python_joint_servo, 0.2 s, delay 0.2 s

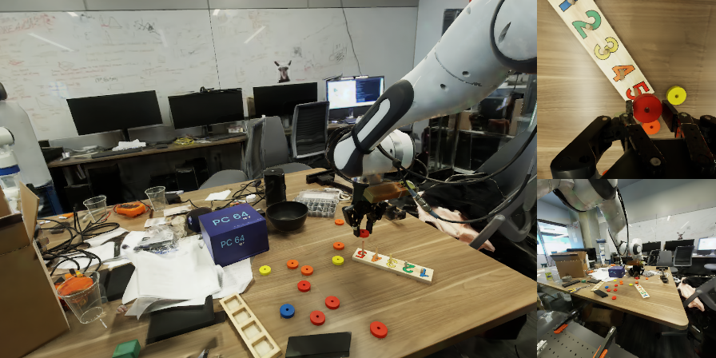R joints -1 44 -3 -90 4 135 -9, 703 -30 102, 1 2 -100, -6 100 2, 36. Camera 90 385 538, 92 -21 -33, -25 -96 -9
arm.servo_j([-0.010, 0.774, -0.050, -1.578, 0.067, 2.364, -0.161])
arm.gripper.move(0.036)

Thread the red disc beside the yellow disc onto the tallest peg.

arm.servo_j([-0.002, 0.790, -0.061, -1.547, 0.050, 2.344, -0.134])
arm.gripper.move(0.000)
